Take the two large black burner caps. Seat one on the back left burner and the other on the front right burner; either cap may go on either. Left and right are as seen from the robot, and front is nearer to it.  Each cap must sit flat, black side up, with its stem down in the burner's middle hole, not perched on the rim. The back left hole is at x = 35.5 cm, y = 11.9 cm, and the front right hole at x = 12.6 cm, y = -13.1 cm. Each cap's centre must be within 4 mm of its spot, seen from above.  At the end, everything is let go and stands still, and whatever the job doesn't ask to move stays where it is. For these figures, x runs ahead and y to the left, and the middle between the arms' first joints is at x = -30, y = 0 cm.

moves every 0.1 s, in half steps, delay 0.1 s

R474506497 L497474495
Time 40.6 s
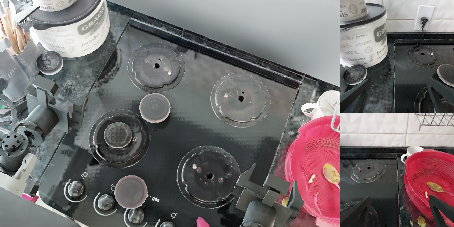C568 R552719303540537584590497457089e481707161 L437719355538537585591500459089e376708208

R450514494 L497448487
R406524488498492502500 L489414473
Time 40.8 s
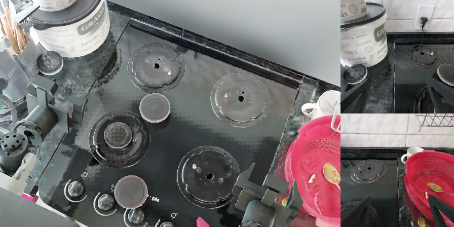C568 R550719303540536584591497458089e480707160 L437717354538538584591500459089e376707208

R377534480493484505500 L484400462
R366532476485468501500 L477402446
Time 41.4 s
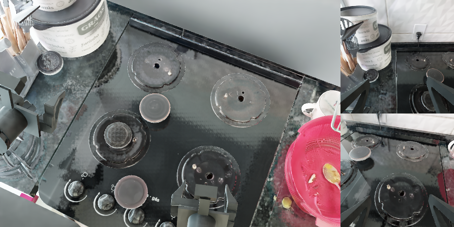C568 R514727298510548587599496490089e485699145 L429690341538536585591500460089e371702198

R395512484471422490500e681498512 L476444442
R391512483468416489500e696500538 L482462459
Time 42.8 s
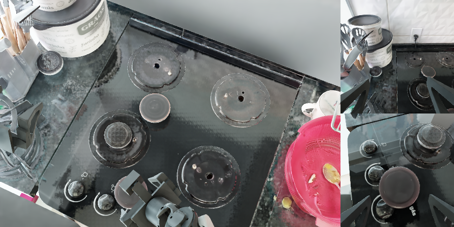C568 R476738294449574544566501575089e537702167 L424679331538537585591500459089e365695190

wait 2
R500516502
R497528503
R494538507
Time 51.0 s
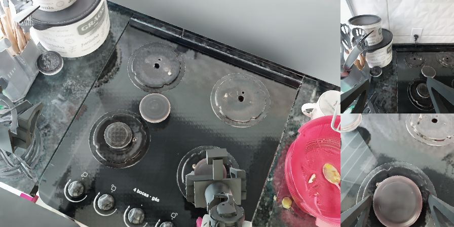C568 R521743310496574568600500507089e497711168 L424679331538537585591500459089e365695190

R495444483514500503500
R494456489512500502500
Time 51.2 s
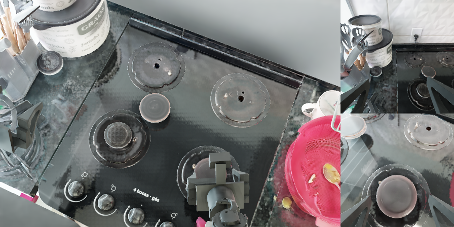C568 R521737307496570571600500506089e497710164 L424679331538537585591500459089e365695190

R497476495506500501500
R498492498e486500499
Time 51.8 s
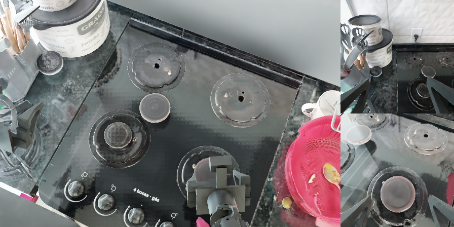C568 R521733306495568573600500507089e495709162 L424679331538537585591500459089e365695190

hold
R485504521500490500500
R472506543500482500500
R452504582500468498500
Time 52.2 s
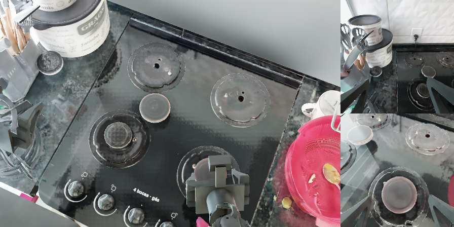C568 R518733308492568573599501510089e496709164 L424679331538537585591500459089e365695190

R447502605501458496500
R433498623499448496500e611522634
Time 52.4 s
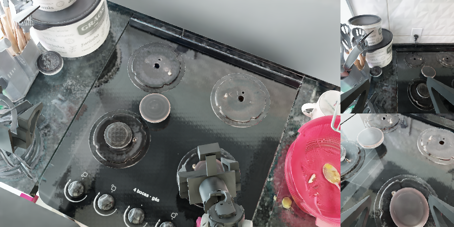C568 R513734315484568572598502520089e502711170 L424679331538537585591500459089e365695190

R424492635497442495500e615514661
R415488641497438495500e613506681
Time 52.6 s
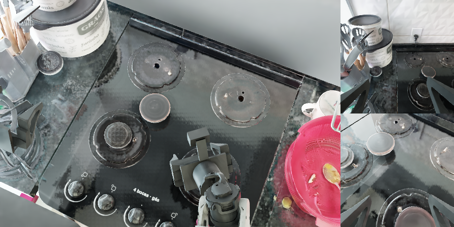C568 R507735322475568569595502532089e509713178 L424679331538537585591500459089e365695190

R405486648495432493500e613494702
R411502639495438493500e591490689
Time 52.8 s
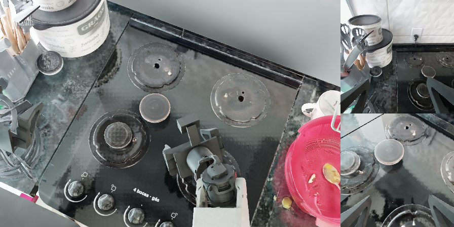C568 R502734329467569565590502543089e515714187 L424679331538537585591500459089e365695190

R419516630496442491500e572486679
R437526605497456493500e547488645
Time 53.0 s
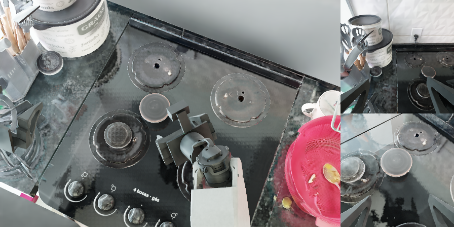C568 R498734335462569562586502550089e518714194 L424679331538537585591500459089e365695190

R456532581497468493500e526490608
R478522555499482496500e514494570
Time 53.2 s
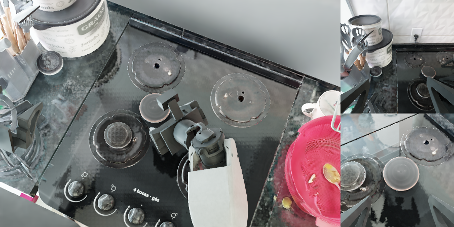C568 R491737343455570555578502562089e522713205 L424679331538537585591500459089e365695190

R498506528500494498500
R499494506
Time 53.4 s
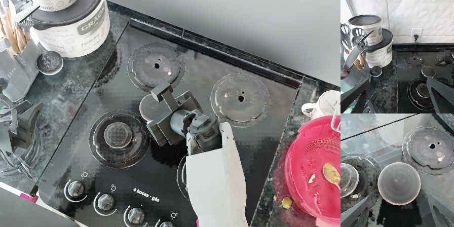C568 R490740347454572551575501566089e524713212 L424679331538537585591500459089e365695190

R498502498
hold
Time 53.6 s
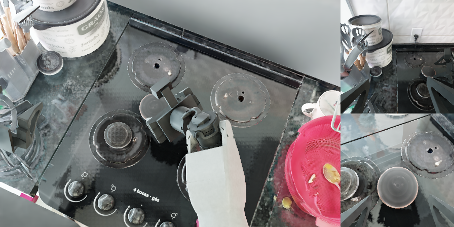C568 R489738349453571553575500566089e524713213 L424679331538537585591500459089e365695190

hold
R498514500
R496528501
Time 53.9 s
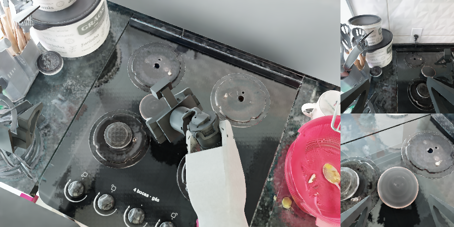C568 R489738349453571553575500567089e524713213 L424679331538537585591500459089e365695190

R491538504
R486538507
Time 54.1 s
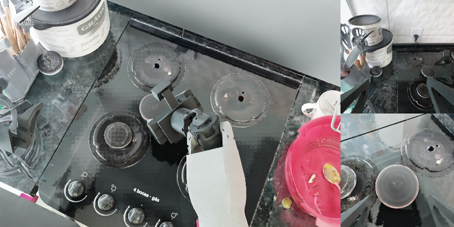C568 R490742349453571553575500567089e523713213 L424679331538537585591500459089e365695190

R479526514
R473516521
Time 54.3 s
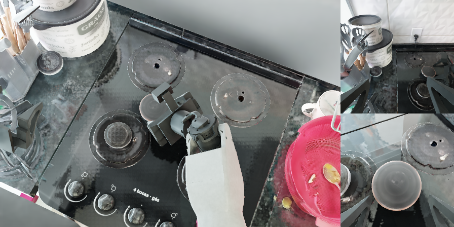C568 R489745349453571552575500566089e522713213 L424679331538537585591500459089e365695190

R479508522
R483502521
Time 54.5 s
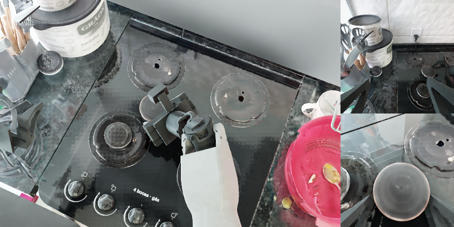C568 R487748350453571552575501567089e521713213 L424679331538537585591500459089e365695190

R495496515e481502510
R500494510e487502505
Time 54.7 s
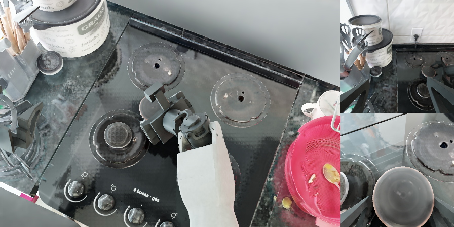C568 R485748352453572551574501567089e519714215 L424679331538537585591500459089e365695190

R495496503
hold
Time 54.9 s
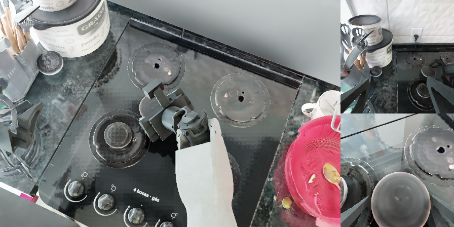C568 R484747353453571552574500567089e518714216 L424679331538537585591500459089e365695190

hold
R500500502500500498474
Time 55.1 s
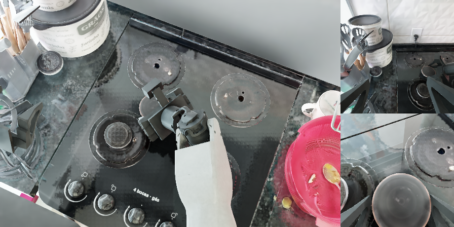C568 R484747353453571552574500567089e517714216 L424679331538537585591500459089e365695190

R500500502500500498474
R502500500500500500484
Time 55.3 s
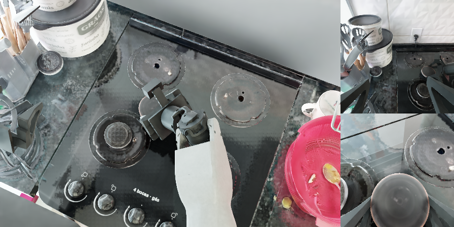C568 R484747353453571552574500567079e517714216 L424679331538537585591500459089e365695190

R502500500500500500484
R500500500500500500484
R502478498
R507456497
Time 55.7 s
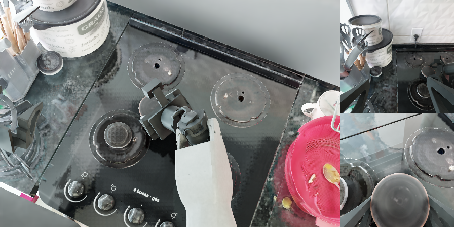C568 R484747353453571552575500567079e518714216 L424679331538537585591500459089e365695190

R512436529
R523428566
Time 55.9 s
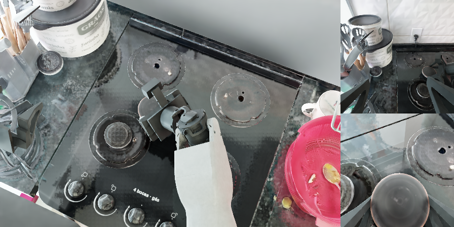C568 R484744352453572550574502567079e518713217 L424679331538537585591500459089e365695190

R525440614509504496490
R516460636512504492490
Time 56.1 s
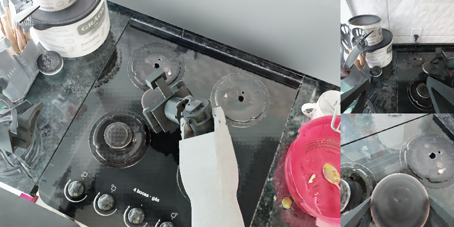C568 R488740358454573551575501567079e520712223 L424679331538537585591500459089e365695190

R491480631517504489490
R477494616517504485490e447482585
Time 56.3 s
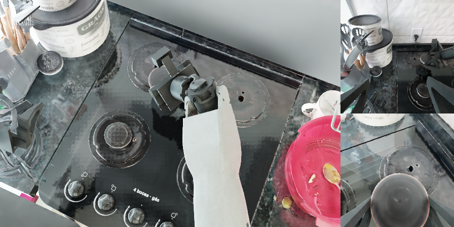C568 R491737372458572555576495564079e519710233 L424679331538537585591500459089e365695190

R476508585515504489490e449488557
R471524559509502494490
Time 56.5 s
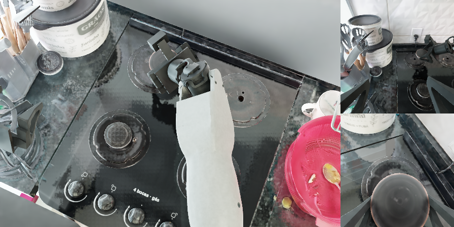C568 R490736383464571561577486562079e515708241 L424679331538537585591500459089e365695190

R484528529507502497490
R498526512
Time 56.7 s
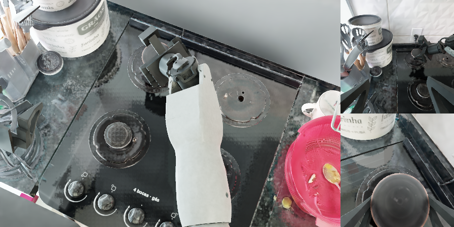C568 R485740387464570562577484562079e511707245 L424679331538537585591500459089e365695190

R505512503
R503502503
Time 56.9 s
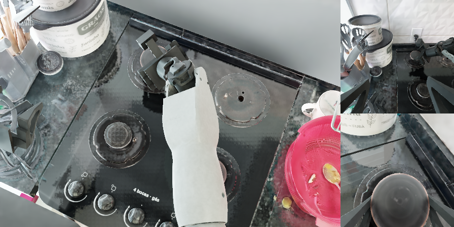C568 R485743387465570562577484562079e509708245 L424679331538537585591500459089e365695190

R503490507
R503490507
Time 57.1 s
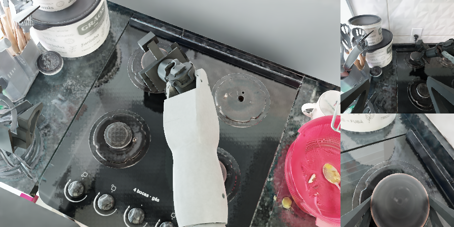C568 R485745387465570562577484562079e509708244 L424679331538537585591500459089e365695190

R503492505
R502496502
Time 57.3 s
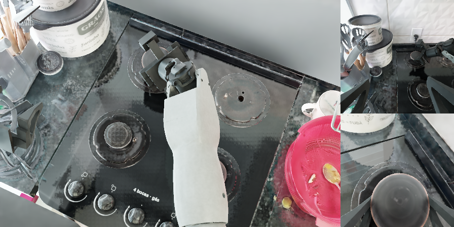C568 R486744387465570563577483562079e509708244 L424679331538537585591500459089e365695190

hold
hold
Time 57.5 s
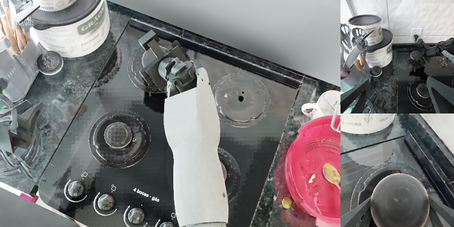C568 R486744387465570563577483561079e510707245 L424679331538537585591500459089e365695190

R501500504
R503502507
R503508507
R502514502
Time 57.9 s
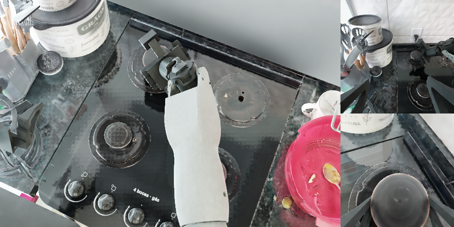C568 R486744388465570563577483561079e510707245 L424679331538537585591500459089e365695190

R498518498
R493518492
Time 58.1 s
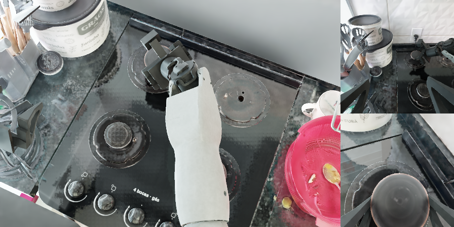C568 R487745388466570563577482561079e510707245 L424679331538537585591500459089e365695190

R493518492
R493520492
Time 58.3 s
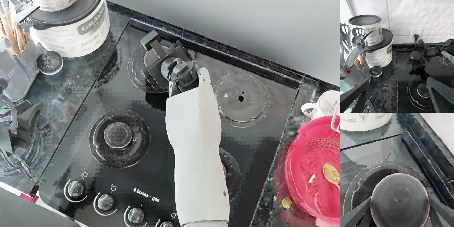C568 R487745389466569564577482561079e510707245 L424679331538537585591500459089e365695190

R491516492
R490512490e507502495
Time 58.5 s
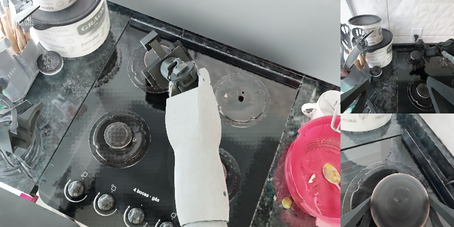C568 R487745389466569564577481561079e510707245 L424679331538537585591500459089e365695190

R492512490e507500495
R496512491
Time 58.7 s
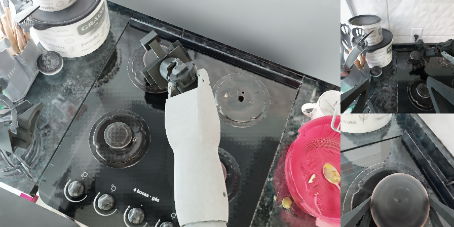C568 R486745389466568565577482561079e510707245 L424679331538537585591500459089e365695190

R500512492
R499512494
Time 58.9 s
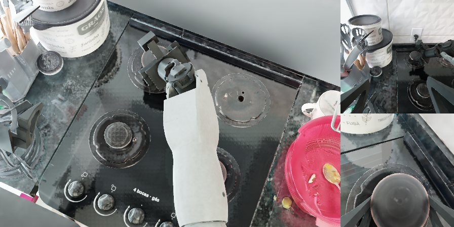C568 R485745389465568565577482561079e510707245 L424679331538537585591500459089e365695190

R501510494
R501508494
R501506496
hold
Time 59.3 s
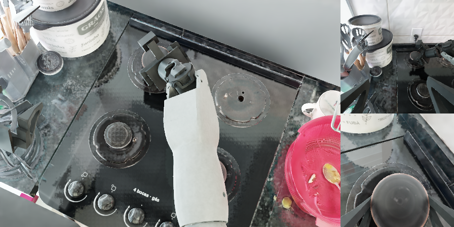C568 R485745388465568564577482561079e510707245 L424679331538537585591500459089e365695190

hold
R495504493
R492504488
R493504486
R492506488
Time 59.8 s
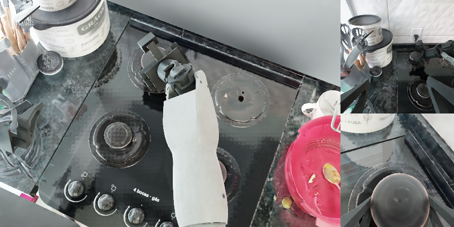C568 R485746387465568564577482561079e510708244 L424679331538537585591500459089e365695190

R497502495495498503490
R499504496490498508490
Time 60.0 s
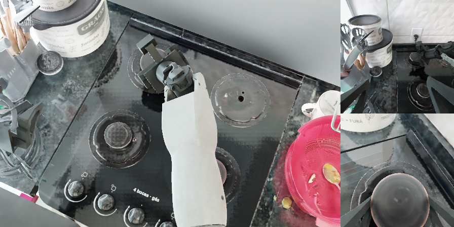C568 R484746387465568564578482561079e509708243 L424679331538537585591500459089e365695190

R500502498487498514490
R498502502485500515490
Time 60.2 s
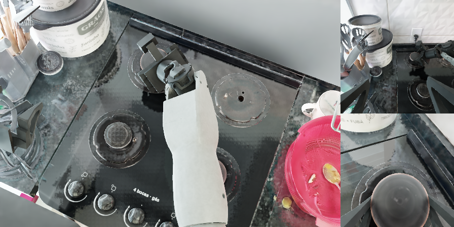C568 R484746387463569562577486562079e510707245 L424679331538537585591500459089e365695190

R498504502485500515490
R501502504487500514490
